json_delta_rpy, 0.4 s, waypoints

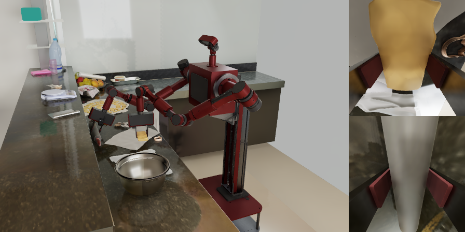R 751 -274 32, 47 -2 -88, 88 -2 47, 50. L 494 -52 48, -1 1 -100, -99 13 1, 62. Base. Head 4 42. Camera 988 1682 831, -36 -87 -34, -92 38 0

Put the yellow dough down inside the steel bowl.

{"right": {"position": {"x": -2.6, "y": -0.5, "z": -4.8}, "rotation": {"roll": 0.1, "pitch": 0.4, "yaw": -0.2}, "grip": 0.07}, "left": {"position": {"x": 0.7, "y": -0.7, "z": 5.4}, "rotation": {"roll": -0.1, "pitch": -0.2, "yaw": 0.0}, "grip": 0.65}}
